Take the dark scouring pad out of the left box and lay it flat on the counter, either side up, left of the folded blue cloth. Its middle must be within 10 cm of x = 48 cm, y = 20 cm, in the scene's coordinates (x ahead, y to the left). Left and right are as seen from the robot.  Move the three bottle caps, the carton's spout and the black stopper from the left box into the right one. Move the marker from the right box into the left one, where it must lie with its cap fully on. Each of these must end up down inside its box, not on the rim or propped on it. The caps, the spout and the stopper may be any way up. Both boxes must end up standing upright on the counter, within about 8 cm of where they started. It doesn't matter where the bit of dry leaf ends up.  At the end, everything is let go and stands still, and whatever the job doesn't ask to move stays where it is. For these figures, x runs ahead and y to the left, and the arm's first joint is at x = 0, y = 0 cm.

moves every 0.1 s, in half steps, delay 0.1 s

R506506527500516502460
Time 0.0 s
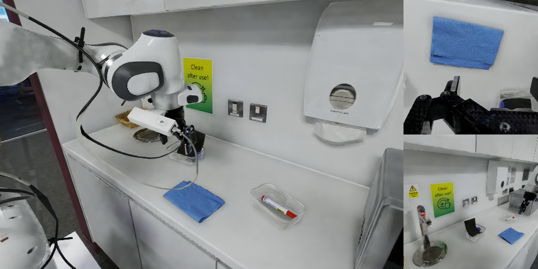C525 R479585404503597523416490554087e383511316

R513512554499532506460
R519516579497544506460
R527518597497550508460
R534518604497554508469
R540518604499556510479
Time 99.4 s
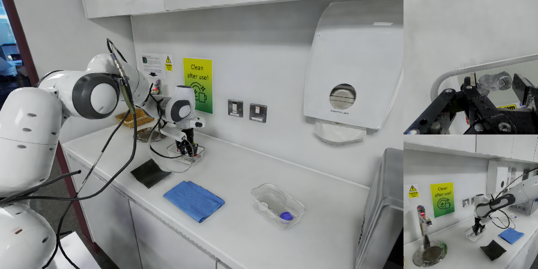C525 R481640480498600498428500570051e424532384

R504504503501496496495
hold
hold
hold
R505498497
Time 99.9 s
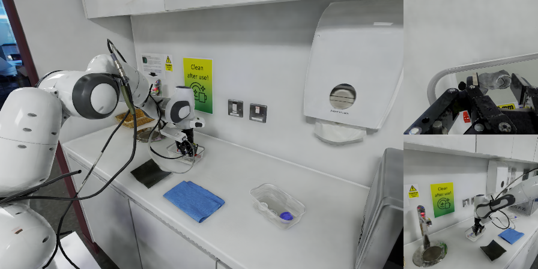C525 R481640480499600499427500568045e424532384

R504498499
hold
hold
hold
R500498500500502500460
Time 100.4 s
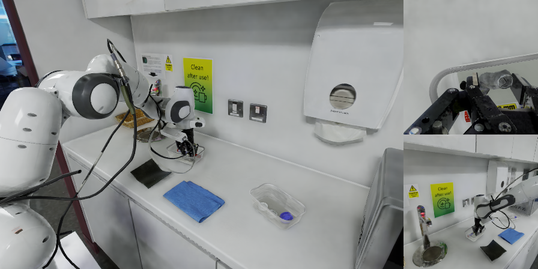C525 R481640480500600499427501568045e424532384

R500498500500502500460
R500498500500502500460
R498498500500502500463
R498498500500502500463
R498498500500502502463
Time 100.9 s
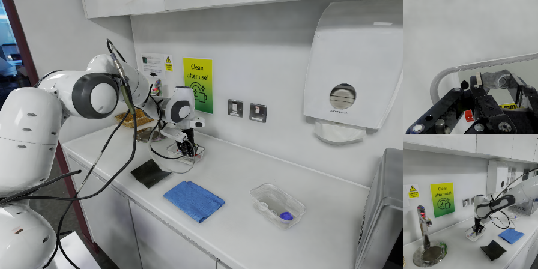C525 R481640480500600499427501568037e424532384

hold
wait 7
R498466500
R498432500
R501400496
R501382492502502500490
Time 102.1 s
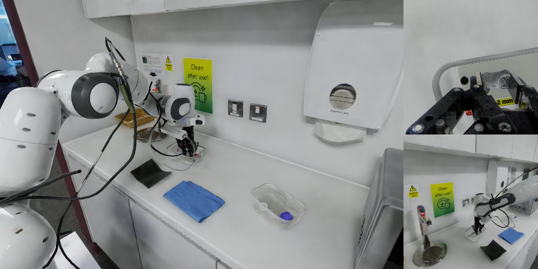C525 R482636481500600499427501569037e424531383

R513392476502506500490
R526408461500508502490
R540440445500508502490
R551464436499510504490
R556484433499508504490
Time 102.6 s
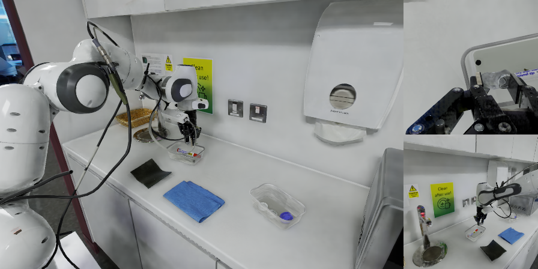C525 R487617476501600499430502572037e422526378

R554496429499506504490
R552502428
R549502426501502504490
R549502426
R548500428503502505490
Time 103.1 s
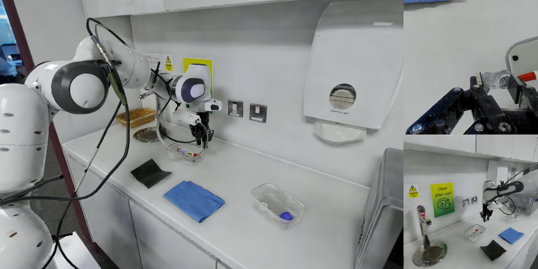C525 R500616464501600498435502576037e425525374

R548500428
R550500430504502503490
R550500430504502503490
R550502432
R550502432504502503490
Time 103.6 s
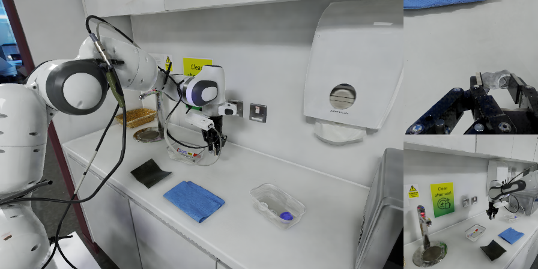C525 R512616451501600497439502579037e428524370

R551502434
R551502434504502503490
R553502435504502503490
R553502435504502503490
R555504437504502503490
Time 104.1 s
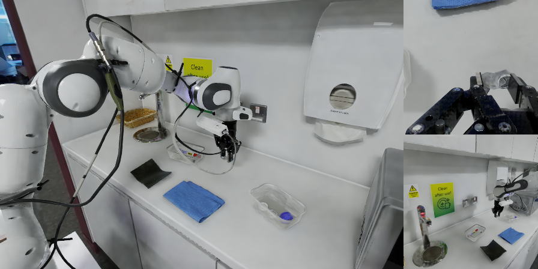C525 R524615437500600498443502582037e430524367

R557504439
R561504442504502503490
R565506442
R566508445502502502490
R568508445
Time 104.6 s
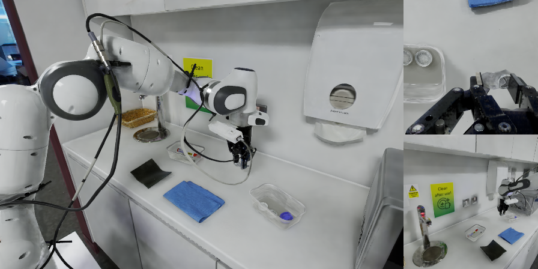C525 R535615424501600498446502584037e434524364

R568508445502502502490
R570508445
R570508445504502503490
R570510445502502502490
R570512445502502502490
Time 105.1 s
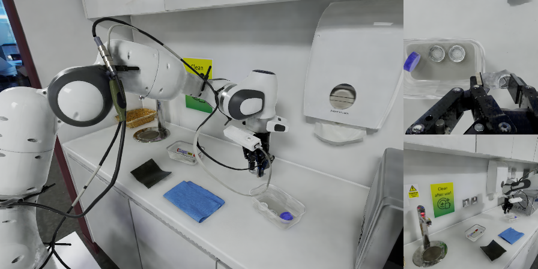C525 R547615411501600498450502587037e439527363

R570522447502502502490
R570534449502504502490
R560556460501504504490
R549574470501502504490
R534584487
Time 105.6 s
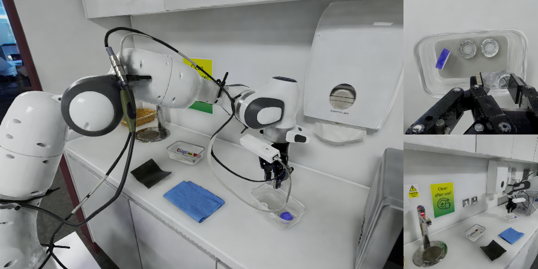C525 R558619400500600498455502589037e446532362

R524582499
R521570507505496497490
R519548509505496497490
R515540508505496497490
R511534508505496497490
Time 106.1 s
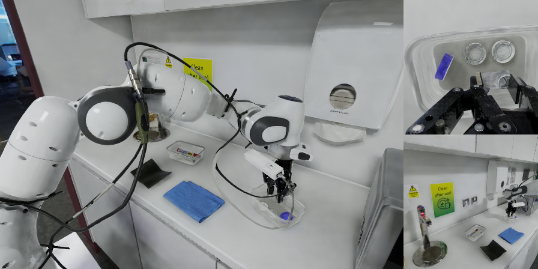C525 R560631398498600497456502590037e450537363

R511534508505496497490
R509534505505496497490
R509536505505496497490
R507534505505496497490
R507534507505496497490
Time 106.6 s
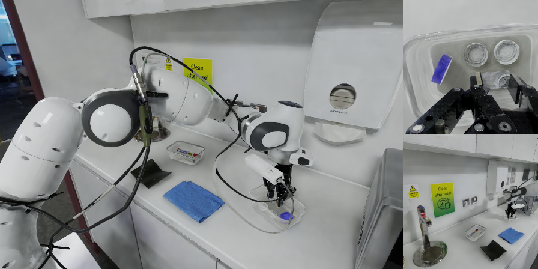C525 R560635398498600497457502590037e451539364

R505532507505496497490
R505526507505496497490
R505520507506494497490
R505514507506494497514
R505512507505494497512
